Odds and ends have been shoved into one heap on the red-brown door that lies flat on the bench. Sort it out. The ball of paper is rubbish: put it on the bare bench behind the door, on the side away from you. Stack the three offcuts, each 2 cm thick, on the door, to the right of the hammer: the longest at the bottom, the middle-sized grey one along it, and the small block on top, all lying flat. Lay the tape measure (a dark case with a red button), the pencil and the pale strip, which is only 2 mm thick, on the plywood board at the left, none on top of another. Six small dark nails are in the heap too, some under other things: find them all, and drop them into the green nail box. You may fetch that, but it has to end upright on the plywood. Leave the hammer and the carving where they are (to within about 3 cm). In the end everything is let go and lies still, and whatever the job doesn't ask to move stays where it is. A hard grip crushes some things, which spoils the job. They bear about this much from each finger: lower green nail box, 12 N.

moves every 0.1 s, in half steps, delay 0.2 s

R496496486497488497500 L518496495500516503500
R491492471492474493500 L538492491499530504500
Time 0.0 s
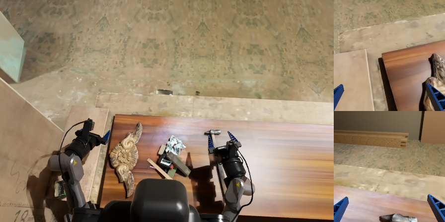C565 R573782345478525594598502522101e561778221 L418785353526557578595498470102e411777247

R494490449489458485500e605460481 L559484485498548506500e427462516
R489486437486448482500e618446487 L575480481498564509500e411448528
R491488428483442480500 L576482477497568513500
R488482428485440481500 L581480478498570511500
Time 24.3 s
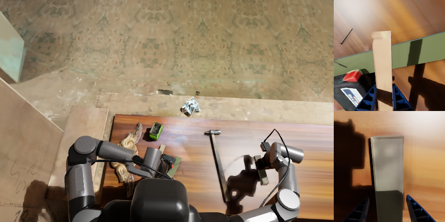C565 R636814305500600494599501511047e610722255 L502803299524597502435518426018e421723305

R425454498500438503490 L378488550502510507500
R413484496499426504490 L378498547500512506500
R405502493498424506490 L373502548502510507500
R409502497499424504490 L374502546502510507500
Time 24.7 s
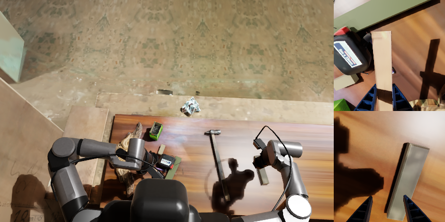C565 R622804306500600495586503550035e612713250 L480799308520598501426516435018e405715300

R409502497500424503490 L372502545500510506500
R406504497500424503490 L371504544500510506500
R405502499500422503492 L369504542502510507500
R402502499500422506495 L369504539501510508500
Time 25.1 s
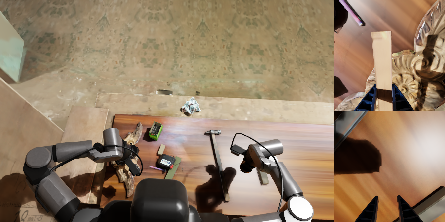C565 R603804306500600495547504588020e612713250 L454799318516599501419514443018e389710289

R401502501500424506500 L368504535501510508500e458494447
R402502499499424504500 L366504531501510508500e463498451
R399502499499424504500e487516536 L367504527499510507500
R399502499500424506500e484514542 L366504525499512507500
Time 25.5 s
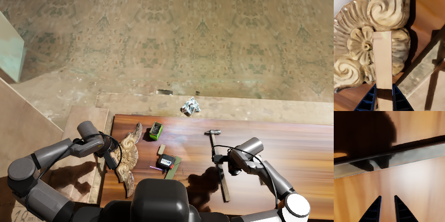C565 R584805306500600494492506600016e611716254 L427799326510599501413510452018e380707279

R401500501502422504500 L365502523499512507500
R402500499502422504500 L365502520499510507500
R401502498500422506500 L365506520501510508500
R401502498500424506500 L364508519501512508500
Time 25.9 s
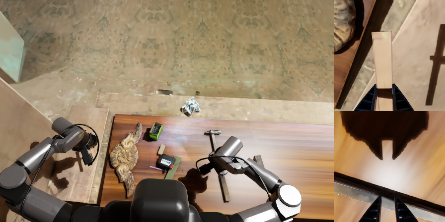C565 R564805305500600495440504580016e607720262 L400799331506600500408505462018e376706273

R399502496502424504500e459508565 L380532515500510506500
R399502496502424504500e452500570 L396554512499506504500
R402502499500424503500 L441584504e508560518
R402504499500424503500 L472596499499500502500e510568516
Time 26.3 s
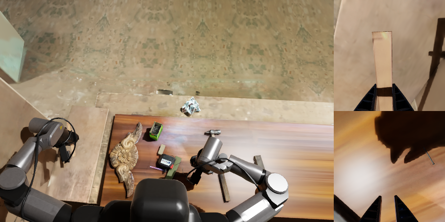C565 R544806304500600495407501536016e599725273 L375804336501600501404502471018e376709272

R426516499500444503500 L494600495
R450526499502462501500e463496536 L497596495
R477518499500482500500e482478524 L500574494
R496504502 L499552492
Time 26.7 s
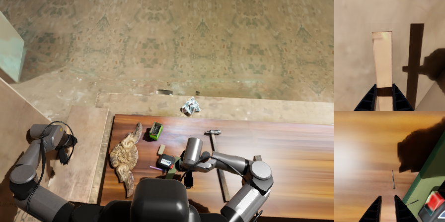C565 R529809303499600495400499494016e590727283 L372822337501600502404501471018e378720276

R502500504 L498526496
Re499472507 L501512496
Re496466510 L498504496499502502514
R503498505 L498504496499502502514
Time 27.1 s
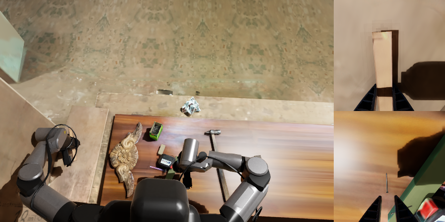C565 R527810303499600494400499492016e588724285 L372828336501600501404501471018e380725277

L500504497499500502509
hold
hold
hold
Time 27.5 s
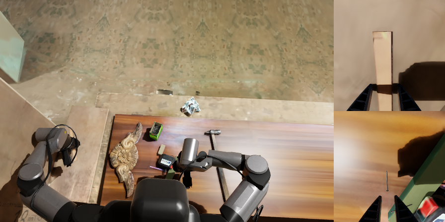C565 R528810304500600495400500492016e588722286 L372828335500600500404500471031e380725277

hold
hold
hold
hold
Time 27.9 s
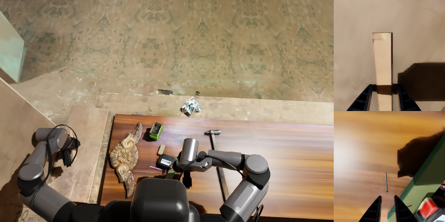C565 R528810304500600495400500492016e588721286 L372828335500600500404500471031e380724277

hold
R503520500 L500470500
R503542500502500501500 L500440500
R502558494 L505398504500498497500
R501562490e490520502 L514376502500494494500
R501544490e490510505 L555382501493478483540
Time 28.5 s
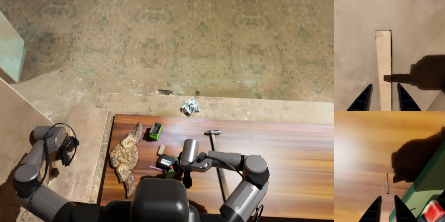C565 R528816305500600496400499492016e587723286 L373818334501600498404500471031e378719276

R502524494 L594404493487464472540
R499510502500500500495 L621428492482458466540
R498506499500500500495 L624442489479454463522
R500504497500498500495 L632450489476456463510
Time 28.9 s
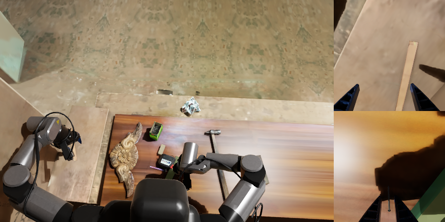C565 R529822304500600496400499492014e586725286 L390797333519598491416512448075e377711275

R500504497500498500495 L632452486472456465500
R500502494500500500495e496490505 L632452486469458465500
R500502494497500500495e496488505 L631452485467460465500
R500504494 L629450486464462465500
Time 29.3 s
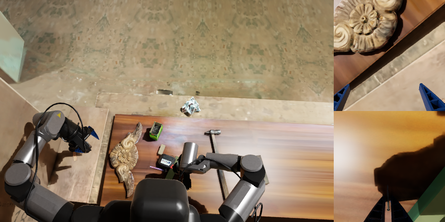C565 R528822304499600497400499493003e586725287 L417788330548586484443517420085e379712278

R500504497 L628452485462462467500
R500486497 L600464489471470475500
R500468497 L572476488479480481500
R499452502503500500507 L535488494489490491500
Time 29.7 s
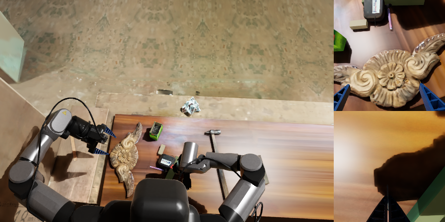C565 R528822303499600495400499492001e586723287 L442778327570568480469504405085e380714280

R499446504 L511496496
R497466503
R498488506
hold
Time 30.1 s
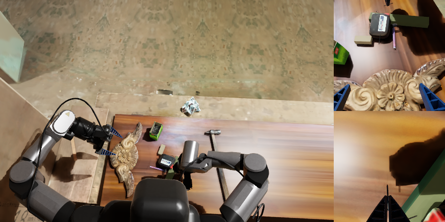C565 R529813303500600496400499492001e587719287 L447776326574565480473501404085e380715280

hold
R497474503
R495450506
R470442546510498504500
R450446578519498506500
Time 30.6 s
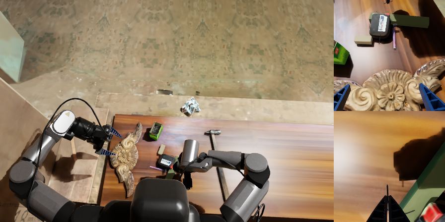C565 R528809303500600495400499492001e586717288 L447776326574565480473501404085e380715280

R434466599522498509500
R429484605523498510500e447492533
R426496605525498508500e443498532
R430496606523496507500
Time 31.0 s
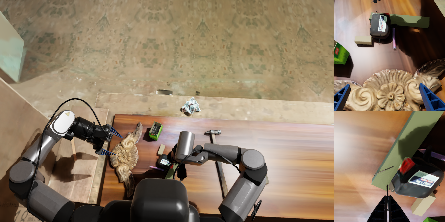C565 R516802322494599509401495491001e580715292 L446776326574565480474501404085e380715279

R427498604522496509500
R427498607523498507500
R427500601523498507500
R430500598522498509500
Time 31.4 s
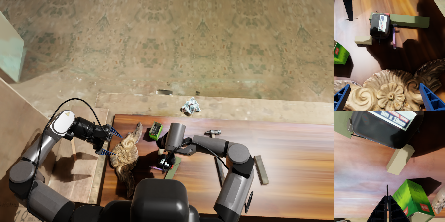C565 R502802344489596525401492488001e568717298 L446776326574565480474501404085e380715279

R449504573516500506500
R462508552510500504500
R480508525e480520501
R493504508e496514499
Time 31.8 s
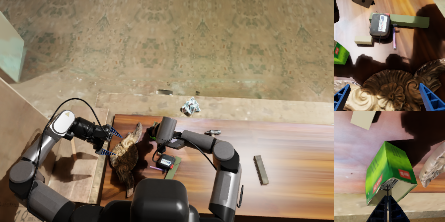C565 R491802360484592536402489486001e558720300 L446776326574565480474501404085e380715279

R498504499500500500514
R498504499502500501514
R498504499500500500509
hold
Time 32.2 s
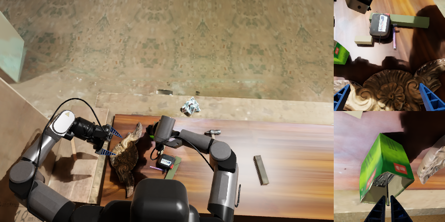C565 R490803361484591538402489486014e556722300 L446776326574565480474501404085e380715279

hold
hold
hold
R515484489495510509500
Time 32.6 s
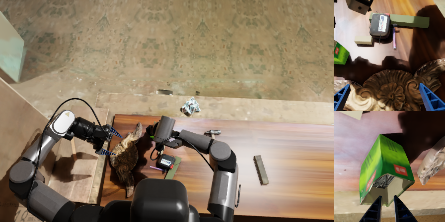C565 R491803360484592537402489486015e559722300 L446776326574565480474501404085e380715279

R531468477490520518500
R561464461484536531500
R579470444476548540500
R592474437473554543500 L524514497501504508511
R590474438473554543500 L548526494502508515511
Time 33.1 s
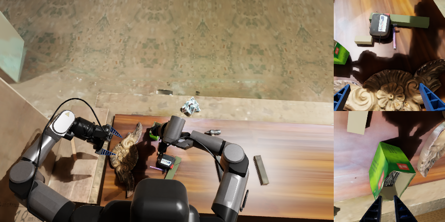C565 R500797352473591531406469512015e573720294 L446776326574565480474501404085e381715281

R592476435470552543500 L586538490507516525506
R594476436467552543500e603496399 L606550489509518532500
R595478437463552539500e587490395 L621552484511522533495
R594478436460552539500 L620554485511524536495
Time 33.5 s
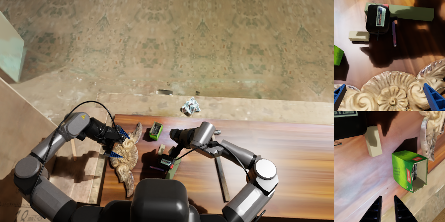C565 R518791339455586525432449553015e596718278 L461785325560577478468498405095e388715288

R595476437458552538500 L622552485508526536500
R598478437458550535500 L621554487507524538500
R597478439457548537500 L614558489505524537500
R600480438454548537500 L610558487505524534500
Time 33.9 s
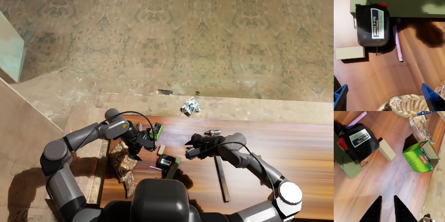C565 R535784326439577519472457586015e609712258 L485797322533591475455492411091e411718302

R600484438451546534500 L577552491504516525500
R597484439452544533500 L548546494502510515500
R576488453463536526500 L517528502502504507500
R560494462471526517500 L506508500
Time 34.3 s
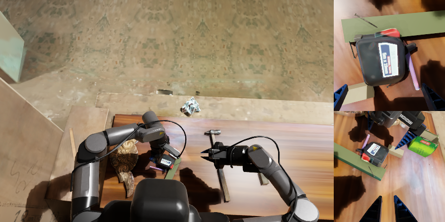C565 R553778313424563517511486598015e612703245 L501808320514596474447485416091e437721308

R531500480485512508500
R514504493496504502500 Le504488501
Le507488501
L499500504
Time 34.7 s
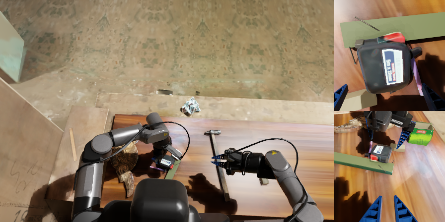C565 R560777309421559519523499597015e612699241 L502809319513596474447485417091e441722308

hold
hold
hold
hold
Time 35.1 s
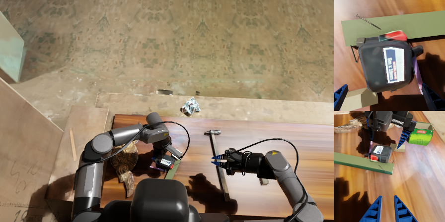C565 R560778309421559519523499597015e612699241 L502809320513596475447485417091e441721308

hold
hold
hold
L502522489499486504500
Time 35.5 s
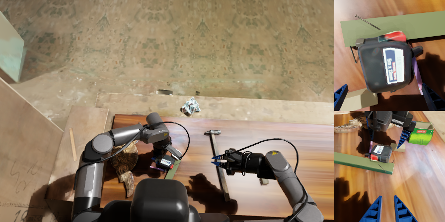C565 R560778309421559519523499597015e612699241 L502809320513596475447485417091e442722308

L507544477498474509500
L504552474496484507500
L503546481
L498526493500500500460
L498510496500500500460
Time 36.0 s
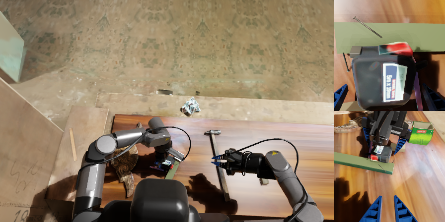C565 R560778309421559519523499597015e612699241 L504818317512596475457482411091e443724307

L497502500500500500460
L497502500500498500460
L497502500500498500460
L497502500500500500460
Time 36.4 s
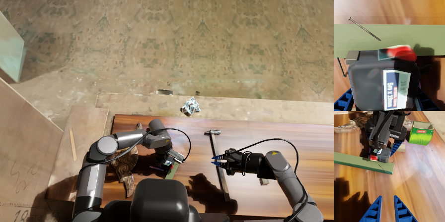C565 R560778309421559519523499597015e612699241 L504819316512596475457482411067e443726307

L497484503
L495466506
L499450510
L501446508
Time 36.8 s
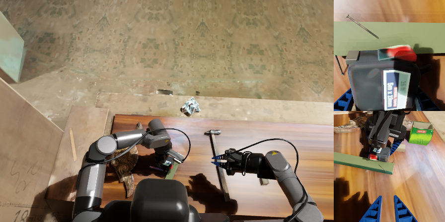C565 R560778309421559519523499597015e612699241 L503816316511596475457482412067e443724307

L503466505
L503486503
L503496500
L503496500
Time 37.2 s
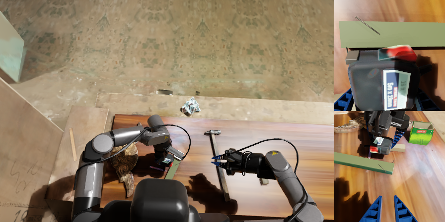C565 R560778309421559519523499597015e612699241 L503810317512596475457482411067e441721308

L502496501
L503496500
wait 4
R478514507503492484500 L487474502500502500490
R457528513505482470500 L476450503502504501490
R429530517507472461500 L430454516508514499490
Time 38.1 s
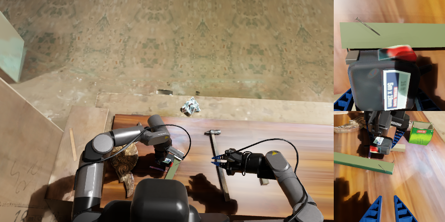C565 R560780309425563517522499598015e612700242 L502808317512596474457482412067e439719308

R443520519508478470500 L443478511507512498490
R432520520511472470500 L416488517506514500490
R451522516507480471500 L445494505503512500490
R420526515508468464500 L412500515507512501490
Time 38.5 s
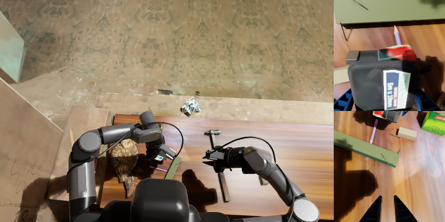C565 R550788311442581508504493600015e611706250 L490801319510597477447486416067e428713307

R413550514506458444500 L386504511510524498490e411476477
R384550510505448443500 L352506516510526501490e390474464
R386548506501448445500 L356504509510526501490
R411540501499458456500 L357504499510526501490
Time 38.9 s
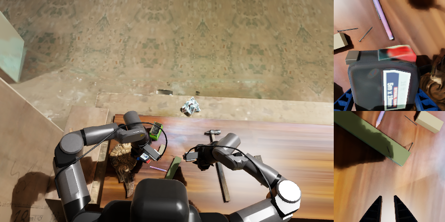C565 R534798313473596498476495597015e601717270 L468800322508598483435492424067e411709303

R432528501499468467500 L356504491510526501490
R469514505499484483500 L359506482507524501490
R486502504501496496500e478470518 L358506474509524502490
R502498504e498458509 L360504465509524502490
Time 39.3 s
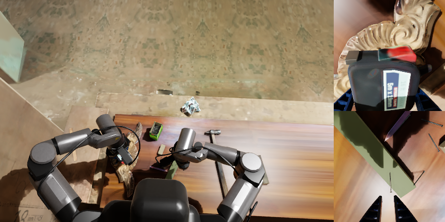C565 R520805312498600493454505589015e582723290 L439800322505599489421497439067e392704290

R505494507 L361504458506524502490
R502496504 L362504453507522504490e438480395
R500496503 L362504448507522504490e451476390
Re495464506 L369514449506522502490
